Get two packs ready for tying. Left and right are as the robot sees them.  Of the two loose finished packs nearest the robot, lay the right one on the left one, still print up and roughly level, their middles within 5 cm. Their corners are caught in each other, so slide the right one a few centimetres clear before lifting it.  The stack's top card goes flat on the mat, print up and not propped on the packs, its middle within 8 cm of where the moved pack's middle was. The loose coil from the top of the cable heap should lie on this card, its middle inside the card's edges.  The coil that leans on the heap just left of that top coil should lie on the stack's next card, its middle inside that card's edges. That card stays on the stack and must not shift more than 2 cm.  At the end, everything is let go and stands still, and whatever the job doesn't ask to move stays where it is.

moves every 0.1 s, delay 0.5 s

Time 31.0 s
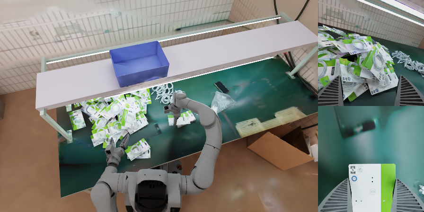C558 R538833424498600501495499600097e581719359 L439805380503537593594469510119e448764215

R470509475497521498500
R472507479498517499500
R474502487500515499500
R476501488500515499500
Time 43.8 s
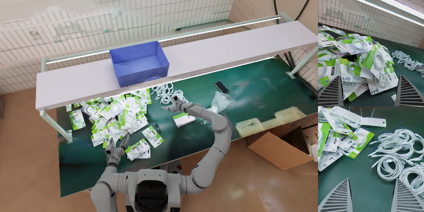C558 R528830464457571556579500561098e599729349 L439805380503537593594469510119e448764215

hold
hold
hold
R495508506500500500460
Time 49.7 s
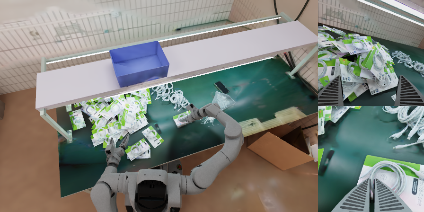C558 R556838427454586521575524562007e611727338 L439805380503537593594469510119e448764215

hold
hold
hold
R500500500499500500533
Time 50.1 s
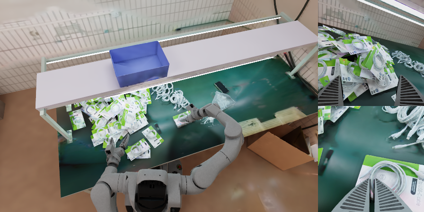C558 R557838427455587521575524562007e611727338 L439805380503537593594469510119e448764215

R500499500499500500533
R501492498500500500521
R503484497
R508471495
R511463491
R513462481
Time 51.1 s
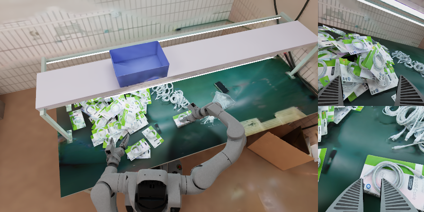C558 R559831425455587521575524562039e613724334 L439805380503537593594469510119e448764215

R506488486
R503493494
R501496498
R501498500
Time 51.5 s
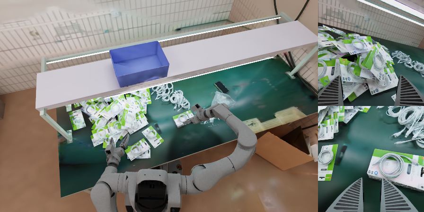C558 R564820414455587521574523563039e620720324 L439805380503537593594469510119e448764215

hold
hold
hold
hold
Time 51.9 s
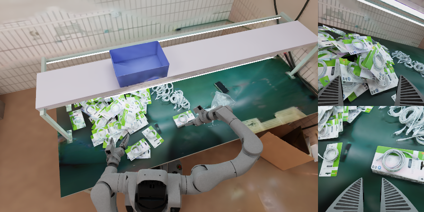C558 R565816409455587521575523562039e623721317 L439805380503537593594469510119e448764215

hold
hold
hold
hold
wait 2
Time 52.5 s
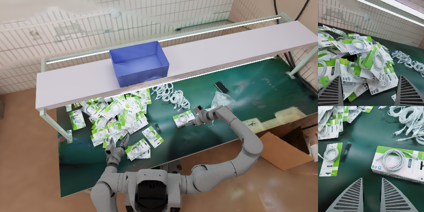C558 R565816409455587521575524562039e623721317 L439805380503537593594469510119e448764215

hold
hold
hold
hold
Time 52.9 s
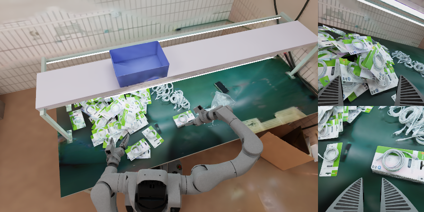C558 R565816409455587521575524562039e623721317 L439805380503537593594469510119e448764215

hold
hold
hold
hold
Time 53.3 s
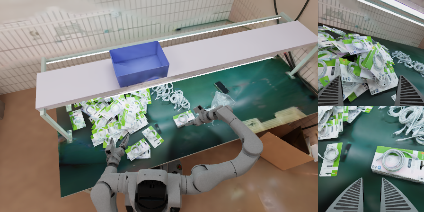C558 R565816409455587521575524562039e623721317 L439805380503537593594469510119e448764215

done
